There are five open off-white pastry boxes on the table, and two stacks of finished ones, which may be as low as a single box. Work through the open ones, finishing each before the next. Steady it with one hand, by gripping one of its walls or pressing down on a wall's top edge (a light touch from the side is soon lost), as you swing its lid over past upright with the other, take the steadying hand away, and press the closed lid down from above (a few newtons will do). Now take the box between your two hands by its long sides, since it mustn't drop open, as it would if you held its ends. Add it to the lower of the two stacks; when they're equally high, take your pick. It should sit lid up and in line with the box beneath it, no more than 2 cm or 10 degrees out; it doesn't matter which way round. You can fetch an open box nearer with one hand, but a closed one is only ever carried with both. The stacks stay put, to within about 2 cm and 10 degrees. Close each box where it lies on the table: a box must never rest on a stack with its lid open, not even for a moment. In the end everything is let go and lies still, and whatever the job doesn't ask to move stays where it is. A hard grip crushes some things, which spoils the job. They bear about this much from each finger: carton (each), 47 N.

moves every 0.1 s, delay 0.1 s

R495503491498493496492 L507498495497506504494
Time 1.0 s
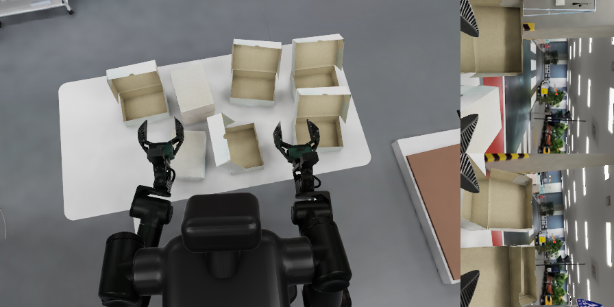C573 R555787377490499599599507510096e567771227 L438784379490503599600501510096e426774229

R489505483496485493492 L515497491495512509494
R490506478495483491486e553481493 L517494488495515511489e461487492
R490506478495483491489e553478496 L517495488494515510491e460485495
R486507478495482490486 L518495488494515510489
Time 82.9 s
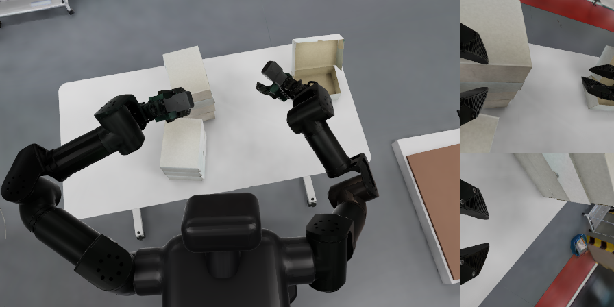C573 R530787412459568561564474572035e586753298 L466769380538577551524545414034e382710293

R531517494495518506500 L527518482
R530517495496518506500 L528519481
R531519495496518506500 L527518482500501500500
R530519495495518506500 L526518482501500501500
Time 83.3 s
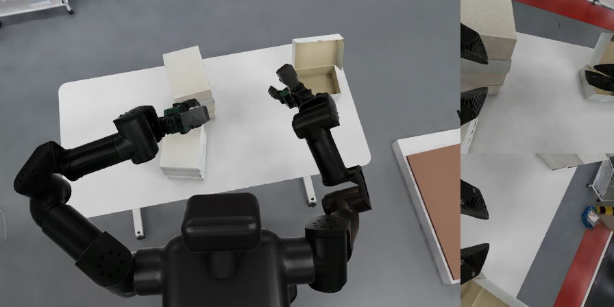C573 R544794410471569566583483554035e582759292 L476775374537576553524547415034e387715296

R531520494495518506500 L527518482
R529517495496516505500 L526517482
R520513496497511503500 L517512488
R516510498498509503500 L508506494
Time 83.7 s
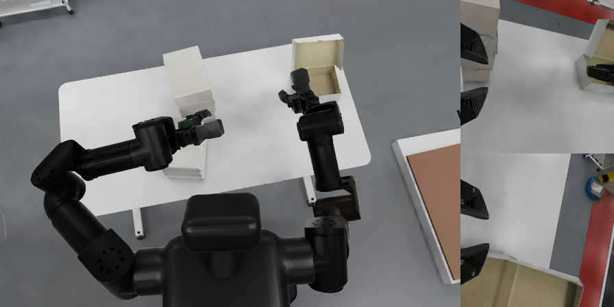C573 R554800408481571568593492535035e577764288 L484781368536576554524549416034e392721300

R516510498498509503500 L502501499
R517511497497509503500
R513509497497507502500
R511507498498506501500e501500499
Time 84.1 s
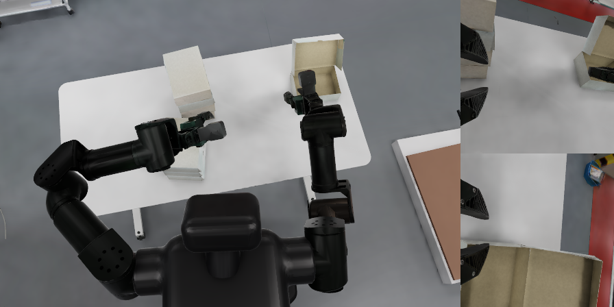C573 R560804407486572568597497523035e573766287 L486782367537576554523548416034e393722300

R509505499499505501500e503500499
R510504499499504501500
R509505498499504501500
R507506498499504501500
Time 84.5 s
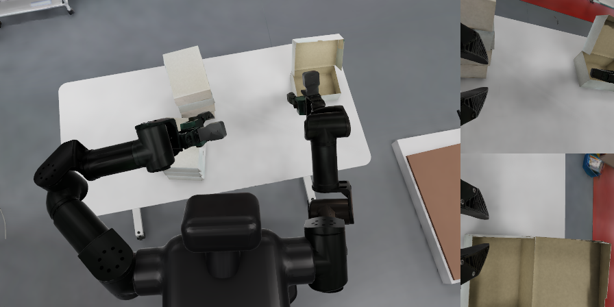C573 R564805407489573568599499517035e573766287 L486782367537576553523548415034e393722300

R507506497498504501500
R505504498 Le499494501
R503501500e504499499 Le499494501
Re505499499 L499499501
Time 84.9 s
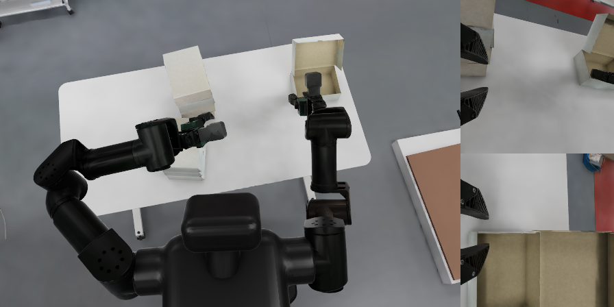C573 R565807406491574567599501513035e571766287 L486783366537577553523547415034e393722300

R503500500
hold
hold
hold
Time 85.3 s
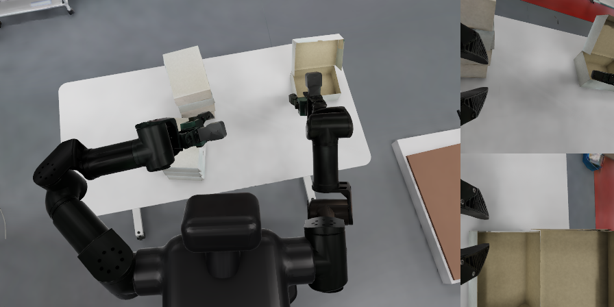C573 R566807406491574567599501512035e572766287 L486782366537576553523548415034e393721300

hold
hold
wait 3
R499514507
R498527514
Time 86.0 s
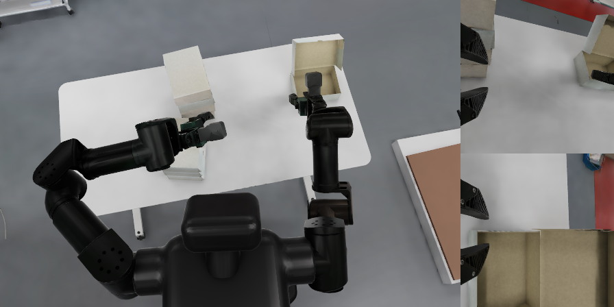C573 R566807407491573568599500512035e572766287 L486782366537576553523548415034e393721300

R497531512
R497522509499500500482
R498516508500500500482e504496505
R499509505500500500470e506497503
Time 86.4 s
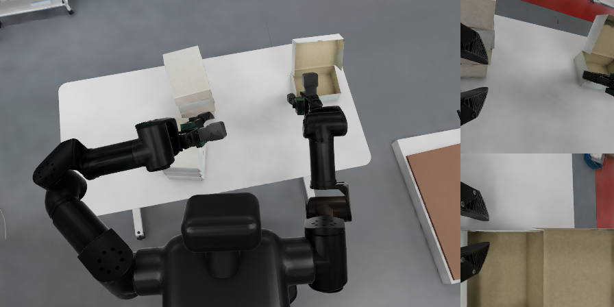C573 R565817411491573568599501512026e571765289 L486782366537576553523548415034e393721300

R502505501500500499478
R500500501500500500489
hold
R499500497500498500500
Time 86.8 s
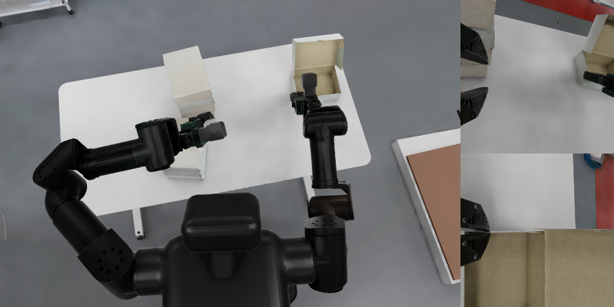C573 R565819412492573568599500512002e573765289 L486782366537576553523548415034e393721300

R497499494500496500500
R495497486500491500499
R492494480500487500499
R493494474500484499499
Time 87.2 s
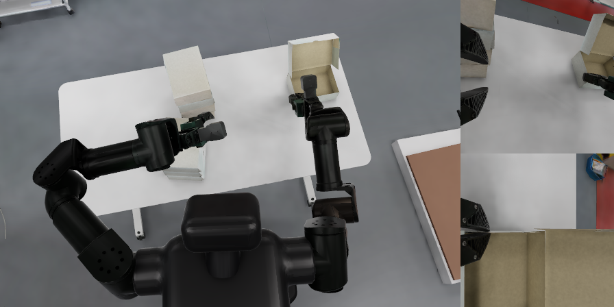C573 R563818410486573567598501519002e576765287 L486782366537576553523548415034e393721300

R491493471500482499499
R493494470500481499499
R492495470500480499499
R492499470500481499499
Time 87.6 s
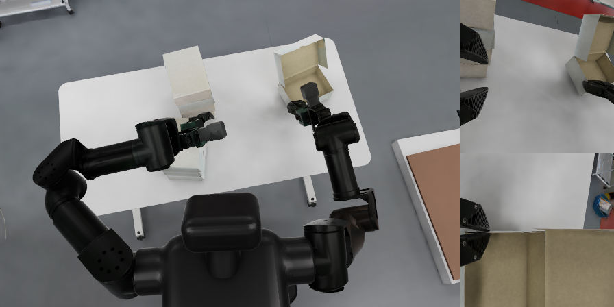C573 R558814398467573560588501547002e590762279 L486782366537576553523548415034e393721300

R491500470500481499499
R491502470499480499499e528482491
R492502472500480499499
R494502473500481499499
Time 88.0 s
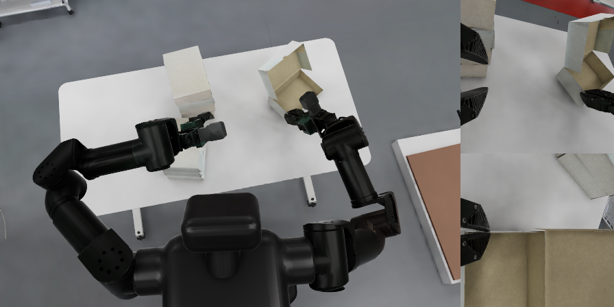C573 R554813387453573550574501567002e600756275 L486782366537576553523548415034e393721300

R494504473499481499499
R494503476500481499499
R494503478500481499499
R494502480500481499499
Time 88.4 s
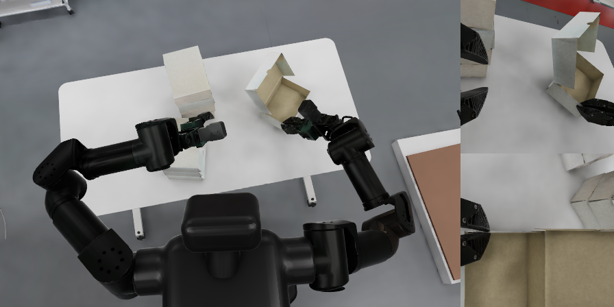C573 R549814375440573533548501588002e607750273 L486782366537576553523548415034e393721300

R495501481500482499499
R494501483500482499499
R494501484500481499499
R495503486500481500499
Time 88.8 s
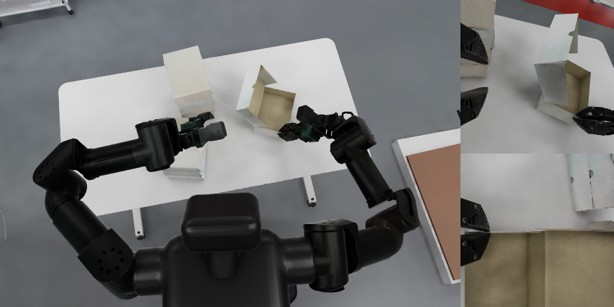C573 R546814368434573517526501597002e609747275 L486782366537576553523548415034e393721300

R497504489501482500499
R498503495500490500499
R498504497500491500499
R498505495500488500499
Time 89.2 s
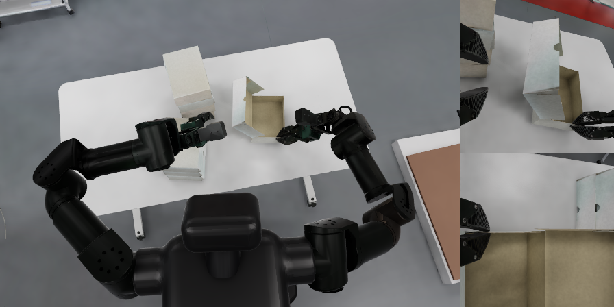C573 R544815362432573500500501600002e607747280 L486782366537576553523548415034e393721300

R498506495500488500499
R499503499501494500499
R499503499500494500499
R499504497500490500499
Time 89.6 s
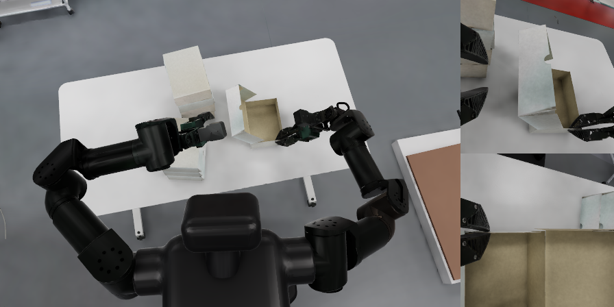C573 R543817360432573492488500599002e604748284 L486782366537576553523548415034e393721300

R497505497500488500499
R498503499500492500499
R498501501
hold
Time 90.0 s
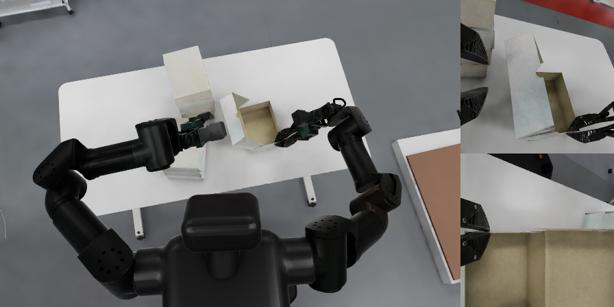C573 R543819359434573482474500597002e600749289 L486782366537576553523548415034e393721301

hold
hold
L507513503
L514526505
L516533502
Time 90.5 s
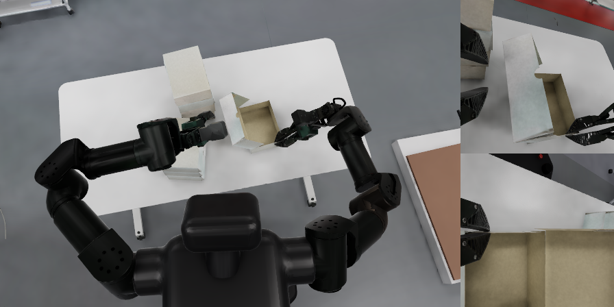C573 R543819359434573482474500596002e599749290 L487785368537576554524549416034e394722301

L523521504
L531509508
L529502508
L528497508
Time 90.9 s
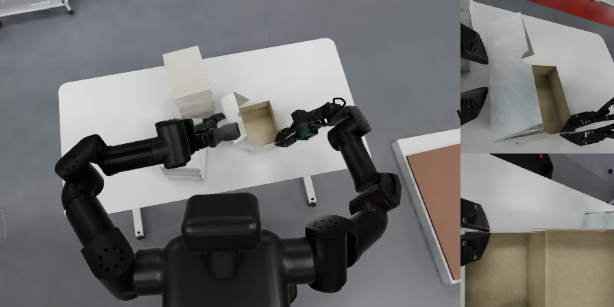C573 R543819359434573482474500596002e599749290 L496792369537576553523548415034e402727305

L530493510
L535489510
L535493512
L536498512
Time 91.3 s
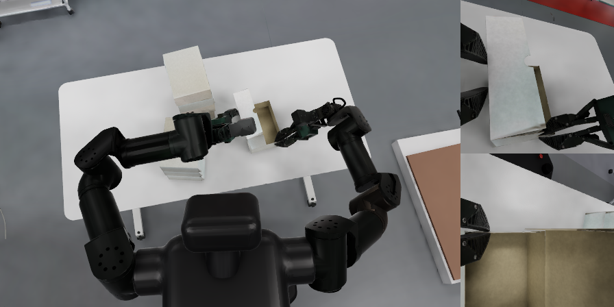C573 R543819359434573482474500596002e599749290 L509789373537576553523548415034e415728311

L530500510
R501500500500500500514 L521502507
R501500500500500500506 L516504506
R504495502500500500512 L511504503e511493505
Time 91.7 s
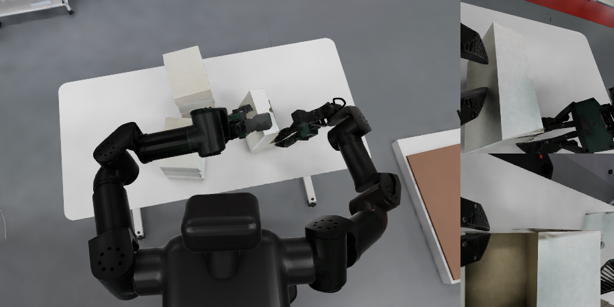C573 R543819359434573482474501596005e599749290 L520790376537576553524548415034e426728315

R508490503501500500508 L508503501e506492504
R516480507501500500511 L504502504
R521473509501500500507 L506504502
R521473511501501500505 L505504501
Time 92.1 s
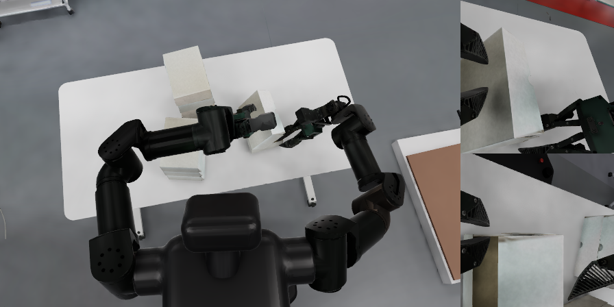C573 R547814359435573481473501596016e601747290 L523791377537576553524548415034e429727316

R522473512503501501500e513483503 L508512502
R523473514504501501500e513481503 L512521503
R521481512503501499500 L510520500
R511495513508501500507 L508524500
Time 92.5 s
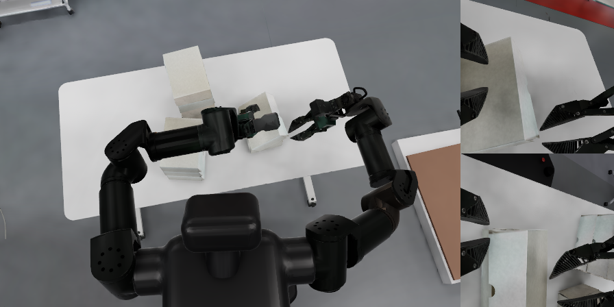C573 R555805363434573483473498596020e605741290 L526794378537576554524548416034e431728316

R505504515513500502506 L508529502
R505505509508501501505 L505524498
R502509510509501501506 L503520497
R500511513513501501505 L503519500
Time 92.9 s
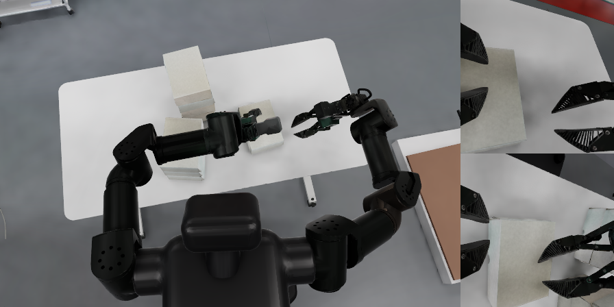C573 R558806368434575494474484595026e606741289 L529804379537576554524548416034e435732315

R500513511511501501500 L501521498
R500507506506501501500 L501513498
R500505506505501501505 L502507498
R500505507507500501505 L502505499
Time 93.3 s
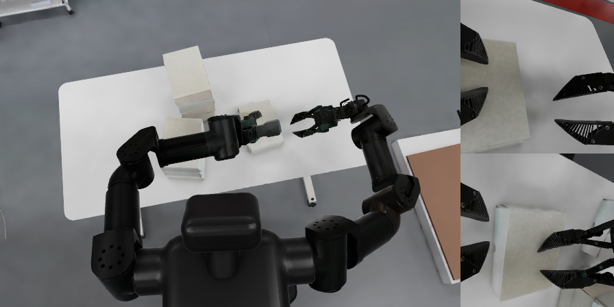C573 R558810372434575505475472593030e606742288 L529810379537576553524548415034e436734314

R500505506506500501500 L501506499
R500505506505501501500 L501505499
R500504506505501501500 L501505498
R500504505505501501500 L501505498
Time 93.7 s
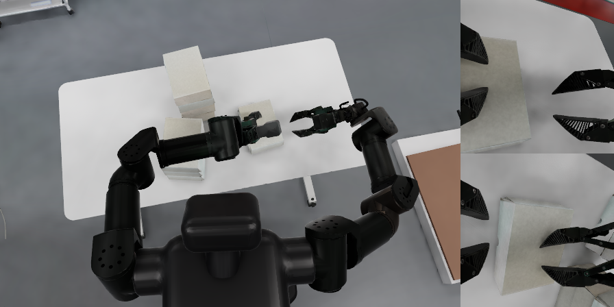C573 R558812374433574511475464590034e606744288 L529811379537576554524548416034e436735313

R500504506505501501500 L500506498
R500502504503500501500 L500506498
L499506497
R500498502 L499506497
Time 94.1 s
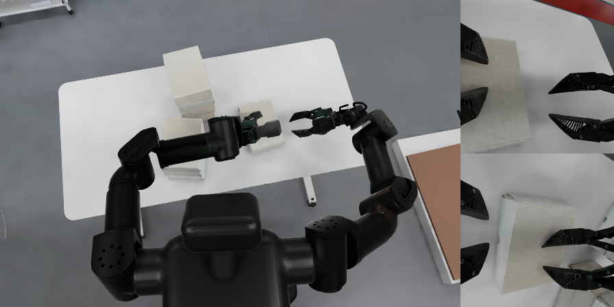C573 R558814375433572515476459588034e605744288 L530811379537575554524548416034e436735313

R500498501 L499506497
R500498501 L499506497
L499506496
L499506496
L499506496
L499505496
L499505496
R496504504501500500500 L487497493
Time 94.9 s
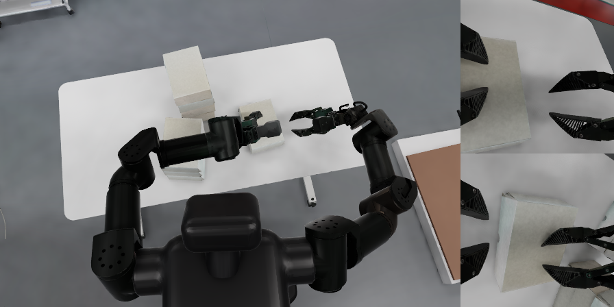C573 R558814376433572515476459588034e605744288 L530811380537575554524549416034e436735313

R491508508503501500500 L475488490
R491507507 L478487495
R492507505 L478492495
R492508507502500500500 L472500489499500500500
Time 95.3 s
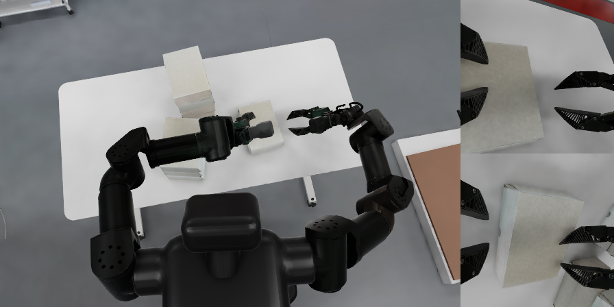C573 R555816378433572518477456587034e603746289 L522808377537576553523548415034e428734313

R490507507 L467503490
R490509507502500500500 L475515492
R488510510503500500500 L481527493
R491507506 L488524493
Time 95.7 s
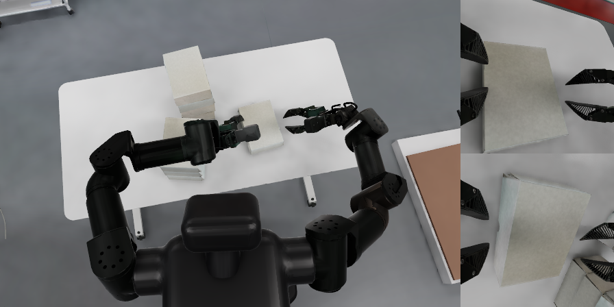C573 R552819382433571521477453585034e600747291 L511811374537576553524548415034e419734310

R492504503 L496521497
R491504503501500500500 L504520502
R488504500 L508520500
R487503497 L511513500
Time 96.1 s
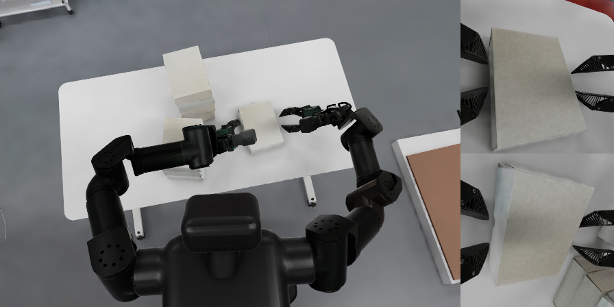C573 R549821384433571522477452584034e597748293 L510819374536577553524547415034e418737309

R488502496 L512505502
R490501496 L510503502
R492496496 L509496500
R490492494 L509491498
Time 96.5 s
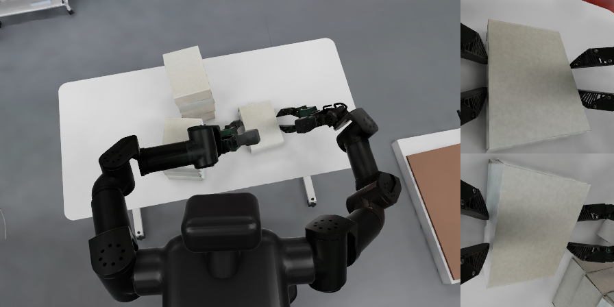C573 R546821384434571523478452585034e598749292 L512822375535577553524547415034e422738309

R485479489 L504476492
R481467484 L499463487
R481471484501498502500 L499466489e485496496
R483481486501498502500 L501476491e490500496
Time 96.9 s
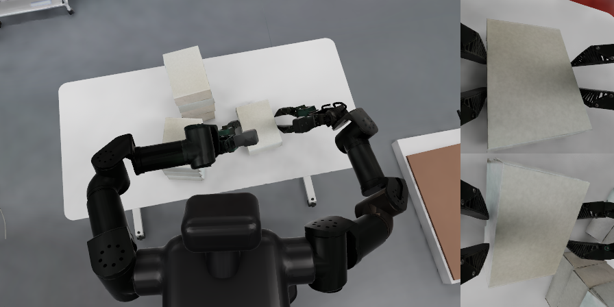C573 R543813380434572523478452585034e603748286 L509814372534578553523547415034e418736309

R487492490 L505487494
R490496494 L508492498
R492498496 L510494500
R492498496 L510494500
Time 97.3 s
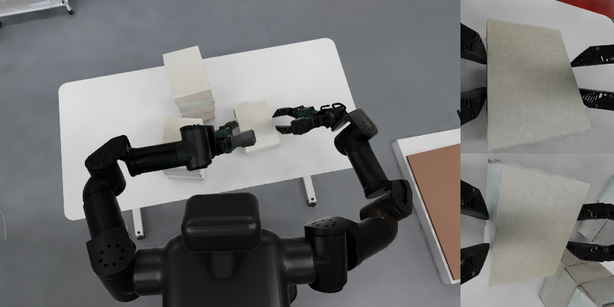C573 R541810378434571523478452585034e606746283 L507811370534578552523547415034e414735308

R492498496 L510494500
R492498496 L509494499
R492498496 L509494499
R492498496 L509494500
R491498496 L509494500
R491498496 L509495500
R479482489500501502500 L496479495500503498500
R467467481500503503500 L483463489500506498500
R459456477501502504500 L476454489501507498500
R460457476500502503500 L477454488501507498500
R461457476500503503500 L477454488501506498500
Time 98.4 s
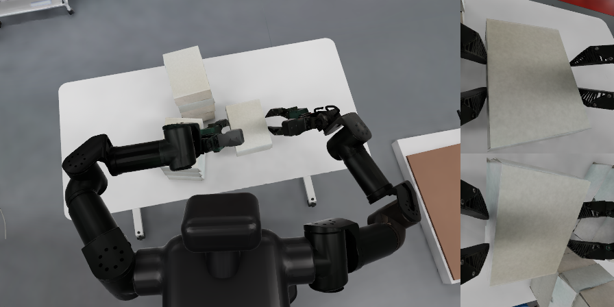C573 R532798373435571527484452586035e610745278 L497799366538578549518546413034e403727305

R461456476501503503500 L477454488501506498500
R460457476501503503500 L477455487501507498500
R460456476500503503500 L477455488502507498500
R457460476500502504500 L474460488502507498500
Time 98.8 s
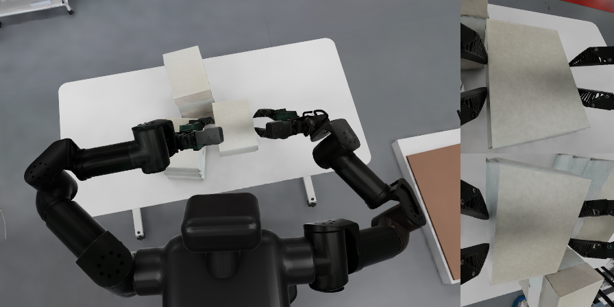C573 R519783367437570533492452588035e611744277 L484783362542578546512545412034e388715297

R454464476501502504500 L471464488501507498500
R453477477501501503500 L471478488501506499500
R454486478501500503500 L472488490501505499500e479496461
R457493479500500503500 L475494489500505498500e483500463
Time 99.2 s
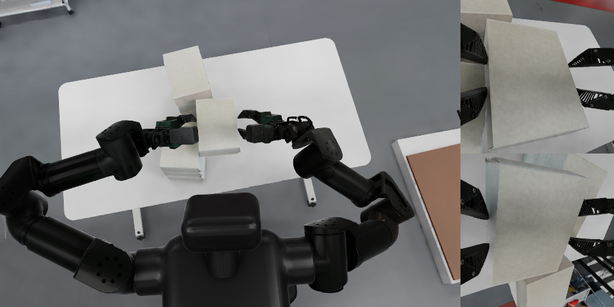C573 R505772361438568538500451587035e605748282 L470772359545578544506546412034e375706283

R457494479500500502500 L475495489500505498500
R456494479500500502500 L474496488500505499500
R455494479500499503500 L474497489500505499500
R456495479500499503500 L475499490500505499500
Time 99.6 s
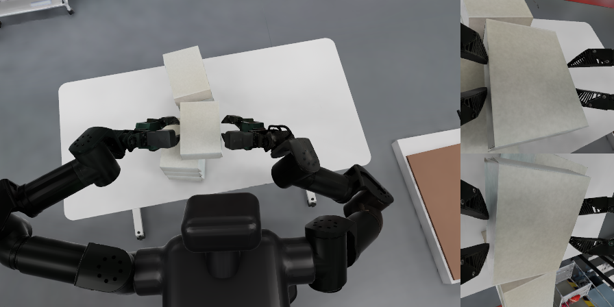C573 R492771357439567542506451587035e595753290 L456770356548577541501546411034e369706268

R460497480500499502500 L478501490500505498500
R464498481500499502500 L483502490500504498500
R471497484 L490502492500503499500
R478501487 L497505493499503499500
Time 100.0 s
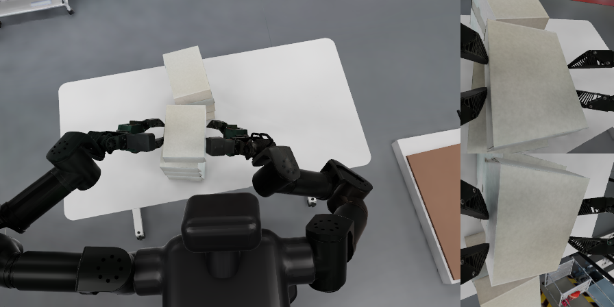C573 R480771353439566544510451587035e584756295 L445770354549577540498547412034e366705257

R483505490 L502508493499504498500
R485507491500498501500e488510495 L503509492499504498500
R486504492e488509495 L505507492499503499500
R488505492 L507506494
